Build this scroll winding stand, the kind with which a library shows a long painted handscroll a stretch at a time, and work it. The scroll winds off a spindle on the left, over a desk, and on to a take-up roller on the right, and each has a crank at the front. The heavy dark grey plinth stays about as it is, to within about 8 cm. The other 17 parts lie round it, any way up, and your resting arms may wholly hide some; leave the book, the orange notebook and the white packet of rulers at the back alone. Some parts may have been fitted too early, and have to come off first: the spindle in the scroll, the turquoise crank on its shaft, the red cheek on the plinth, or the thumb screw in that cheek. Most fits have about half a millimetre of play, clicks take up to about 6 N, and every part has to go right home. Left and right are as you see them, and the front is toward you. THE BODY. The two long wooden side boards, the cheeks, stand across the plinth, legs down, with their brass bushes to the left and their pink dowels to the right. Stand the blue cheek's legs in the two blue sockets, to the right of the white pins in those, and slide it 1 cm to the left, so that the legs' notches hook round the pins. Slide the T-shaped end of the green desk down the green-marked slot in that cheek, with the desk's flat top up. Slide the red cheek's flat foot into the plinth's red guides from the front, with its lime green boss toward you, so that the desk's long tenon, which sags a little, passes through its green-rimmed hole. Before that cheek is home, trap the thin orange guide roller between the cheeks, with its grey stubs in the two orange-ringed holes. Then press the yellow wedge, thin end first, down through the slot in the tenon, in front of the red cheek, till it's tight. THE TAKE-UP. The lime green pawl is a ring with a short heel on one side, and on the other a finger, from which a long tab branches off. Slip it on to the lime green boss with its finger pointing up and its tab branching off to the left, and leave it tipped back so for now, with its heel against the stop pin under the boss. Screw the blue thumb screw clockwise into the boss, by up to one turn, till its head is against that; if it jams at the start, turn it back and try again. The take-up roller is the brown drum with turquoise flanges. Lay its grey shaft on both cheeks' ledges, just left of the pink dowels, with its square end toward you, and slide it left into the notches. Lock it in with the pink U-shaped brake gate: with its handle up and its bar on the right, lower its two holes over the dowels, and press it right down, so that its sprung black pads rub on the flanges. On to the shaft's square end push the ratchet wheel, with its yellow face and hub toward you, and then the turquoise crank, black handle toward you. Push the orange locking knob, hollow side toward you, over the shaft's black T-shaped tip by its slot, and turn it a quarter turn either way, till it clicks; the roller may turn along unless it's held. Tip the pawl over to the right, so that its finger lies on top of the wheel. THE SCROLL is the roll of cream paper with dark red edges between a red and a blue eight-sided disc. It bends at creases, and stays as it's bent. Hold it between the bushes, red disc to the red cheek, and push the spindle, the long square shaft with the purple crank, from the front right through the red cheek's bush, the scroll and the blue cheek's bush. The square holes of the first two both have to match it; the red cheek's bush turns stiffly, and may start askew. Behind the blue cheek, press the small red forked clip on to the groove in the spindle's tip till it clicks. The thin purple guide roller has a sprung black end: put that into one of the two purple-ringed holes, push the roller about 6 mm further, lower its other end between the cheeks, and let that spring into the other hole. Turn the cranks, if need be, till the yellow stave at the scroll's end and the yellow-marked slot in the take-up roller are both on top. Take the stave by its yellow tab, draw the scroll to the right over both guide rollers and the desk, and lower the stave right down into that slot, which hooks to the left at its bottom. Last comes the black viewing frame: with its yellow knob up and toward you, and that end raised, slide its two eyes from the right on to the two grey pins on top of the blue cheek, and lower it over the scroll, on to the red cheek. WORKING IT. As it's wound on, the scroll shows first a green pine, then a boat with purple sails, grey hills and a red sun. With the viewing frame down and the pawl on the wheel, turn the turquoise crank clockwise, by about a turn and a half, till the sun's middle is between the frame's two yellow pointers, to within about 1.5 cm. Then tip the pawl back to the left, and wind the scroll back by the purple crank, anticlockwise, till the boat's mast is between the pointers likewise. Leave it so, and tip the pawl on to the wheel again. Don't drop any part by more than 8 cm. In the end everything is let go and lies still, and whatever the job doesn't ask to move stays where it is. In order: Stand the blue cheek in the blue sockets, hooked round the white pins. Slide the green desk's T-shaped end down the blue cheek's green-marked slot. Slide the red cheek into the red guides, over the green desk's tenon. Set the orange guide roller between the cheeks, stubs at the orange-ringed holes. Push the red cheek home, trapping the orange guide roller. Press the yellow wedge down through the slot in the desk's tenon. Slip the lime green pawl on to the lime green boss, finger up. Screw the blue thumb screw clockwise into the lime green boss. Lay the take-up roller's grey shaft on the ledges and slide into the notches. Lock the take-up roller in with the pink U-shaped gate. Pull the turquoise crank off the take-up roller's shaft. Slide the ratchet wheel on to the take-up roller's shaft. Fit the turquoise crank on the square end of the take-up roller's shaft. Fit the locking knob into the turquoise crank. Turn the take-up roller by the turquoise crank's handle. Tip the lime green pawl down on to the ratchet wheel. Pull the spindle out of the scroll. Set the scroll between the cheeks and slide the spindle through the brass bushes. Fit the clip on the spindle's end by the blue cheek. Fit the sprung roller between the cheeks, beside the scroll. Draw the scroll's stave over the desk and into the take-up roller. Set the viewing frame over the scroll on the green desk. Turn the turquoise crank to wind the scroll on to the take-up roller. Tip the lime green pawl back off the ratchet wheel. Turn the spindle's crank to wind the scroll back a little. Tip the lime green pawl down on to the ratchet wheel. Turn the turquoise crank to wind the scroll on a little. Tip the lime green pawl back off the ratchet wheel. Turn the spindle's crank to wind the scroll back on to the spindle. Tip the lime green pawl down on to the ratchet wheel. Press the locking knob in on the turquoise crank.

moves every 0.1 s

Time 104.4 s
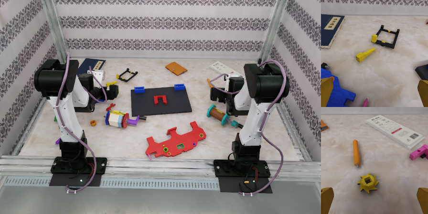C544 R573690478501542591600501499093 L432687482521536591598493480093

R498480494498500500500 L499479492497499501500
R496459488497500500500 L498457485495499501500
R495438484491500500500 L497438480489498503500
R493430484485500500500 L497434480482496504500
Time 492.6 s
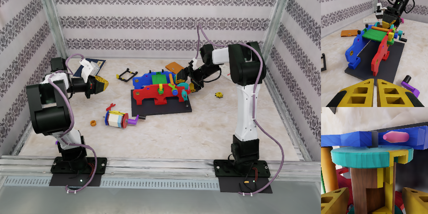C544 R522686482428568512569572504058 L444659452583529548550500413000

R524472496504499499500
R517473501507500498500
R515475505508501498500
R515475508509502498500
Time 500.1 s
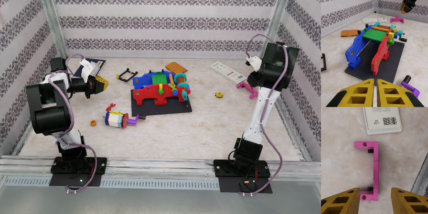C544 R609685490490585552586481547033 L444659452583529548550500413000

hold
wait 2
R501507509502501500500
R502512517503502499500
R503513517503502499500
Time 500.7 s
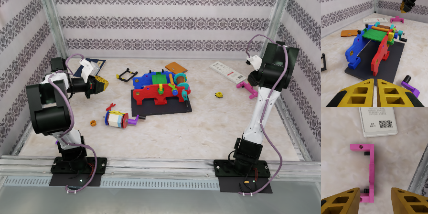C544 R609684492492583555585477547033 L444659452583529548550500413000

R503519519502503500500
R502525518500504501500
R502525515499504502500
R499525510498502503500
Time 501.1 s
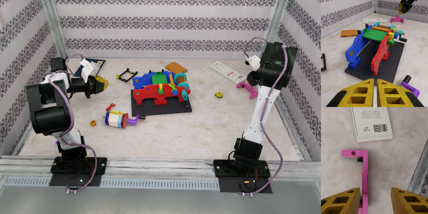C544 R610687495494582557585475545033 L444659452583529548550500413000

R498522506497501503500
R496523504496501503500
R495525502495501504500
R494525502495500504500
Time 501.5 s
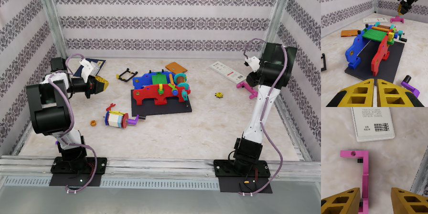C544 R610689496494583556585475546033 L444659452583529548550500413000

R495526501495500504500
R494525501495500504500
R495523501495500504500
R495520501496500504500
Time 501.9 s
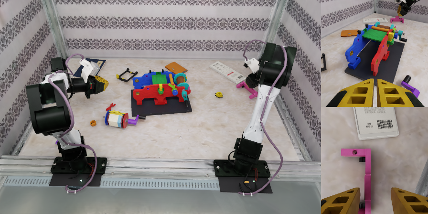C544 R610691496493583555586477546033 L444659452583529548550500413000

R495518501496500503500
R495517502497500503500
R495517502497500503500
R496517501496500503500
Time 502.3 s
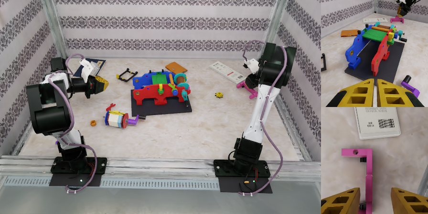C544 R609693496492584554586478547033 L444659452583529548550500413000

R496515501497500503500
R498507501
R499500502
R499497503
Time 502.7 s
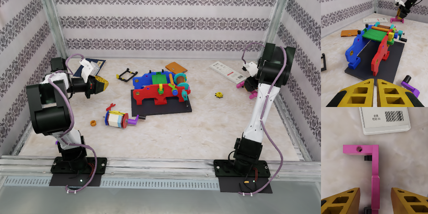C544 R609697495491585551586481547033 L444659452583529548550500413000

R499497503
R499497503
R500497503
R500497502
